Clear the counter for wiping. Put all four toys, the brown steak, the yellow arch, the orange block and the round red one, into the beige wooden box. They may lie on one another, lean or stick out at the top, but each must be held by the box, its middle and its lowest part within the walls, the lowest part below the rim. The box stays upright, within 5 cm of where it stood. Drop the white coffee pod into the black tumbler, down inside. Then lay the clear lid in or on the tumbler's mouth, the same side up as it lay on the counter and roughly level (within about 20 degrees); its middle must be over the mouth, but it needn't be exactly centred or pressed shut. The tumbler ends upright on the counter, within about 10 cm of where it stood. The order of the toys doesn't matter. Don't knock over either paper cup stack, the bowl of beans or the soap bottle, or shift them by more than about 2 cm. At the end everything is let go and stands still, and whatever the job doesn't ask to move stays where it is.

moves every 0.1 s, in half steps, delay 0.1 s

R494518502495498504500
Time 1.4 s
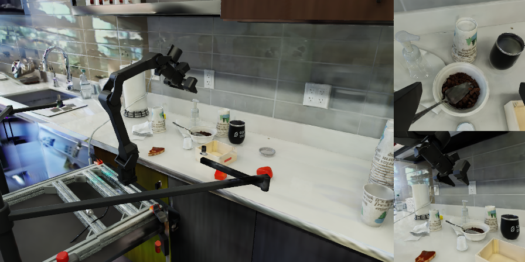C522 R494585579557565551567499426086

R476562505482490513500
R449620505465478523500
R419664494451468531500
R396686476443460537500
R380684454439458539500
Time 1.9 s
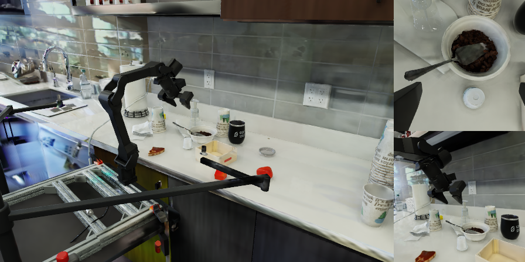C522 R482611578537585539579493439086

R379666435441458538500
R389634425446462534500
R412596430458470528500
R446554453476480518500
R478522479490492507500
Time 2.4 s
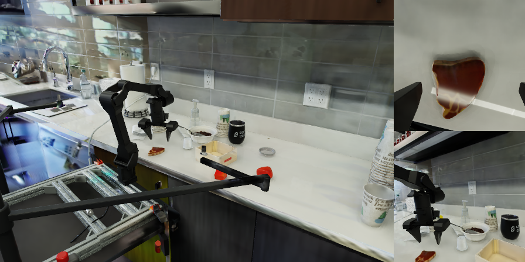C522 R456644562503600503595498469086

R495504496
hold
hold
hold
R500512500
R497524500500504500500
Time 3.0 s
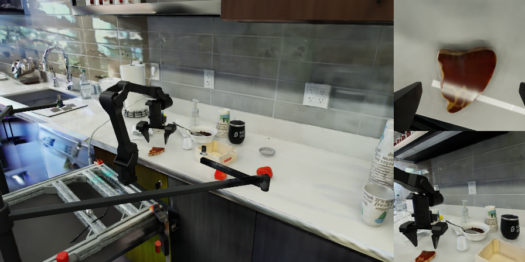C522 R454646561501600501596499471086

R497530500
R497528500500506500500
R499528498
R499526498498504501500
R498522501
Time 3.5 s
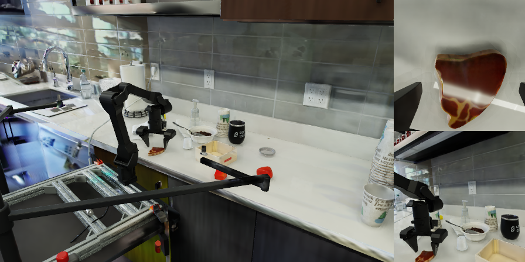C522 R454652561501600501595499468086

R498518501500504500500
R500510500
hold
R500498500500500500495
R500498500500500500495
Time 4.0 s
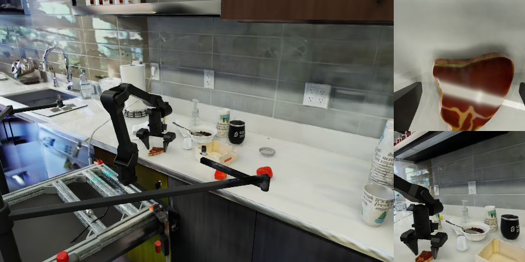C522 R454655561501600501594499466084

R501500502500500500492
R500500500500500500492
R500500500500500500495
R498500501500500500492
R500500500500500500492
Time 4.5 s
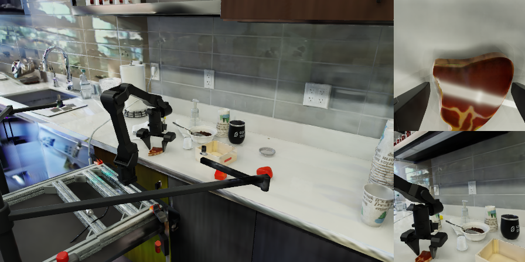C522 R454655561501600501594499466068

R500500500500500500492
R500500500500500500492
R500500500500500500495
R500500500500500500492
R500500500500500500495
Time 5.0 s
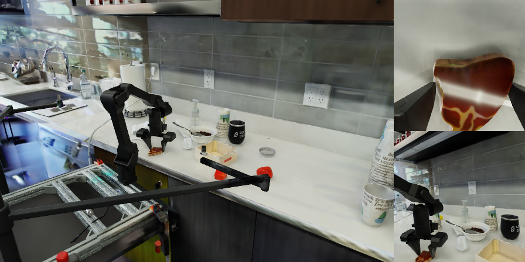C522 R454655561501600501594499466062

R500500500500500500495
R500488500500500500506
R499476498
R500468500
R500470500
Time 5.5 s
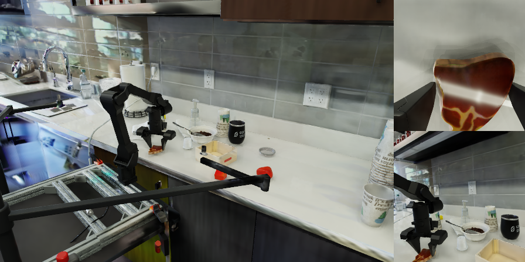C522 R454652561501600501594499466062

R500470500
R500472500
R500484500
R500494500
hold
